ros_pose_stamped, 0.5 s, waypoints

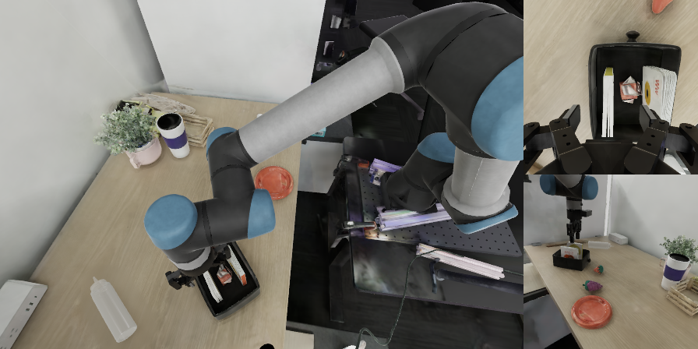R 579 353 135, -1 0 -100, -77 -63 1, 68. Camera 427 506 766, 7 -58 -81, -99 -12 0
pose: {position: {x: 0.5789, y: 0.3527, z: 0.1348}, orientation: {x: 0.904, y: -0.427, z: -0.004, w: 0.003}}
gripper: {position: 0.0679}

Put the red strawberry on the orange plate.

pose: {position: {x: 0.5802, y: 0.3534, z: 0.1599}, orientation: {x: 0.905, y: -0.426, z: -0.002, w: 0.000}}
gripper: {position: 0.0681}
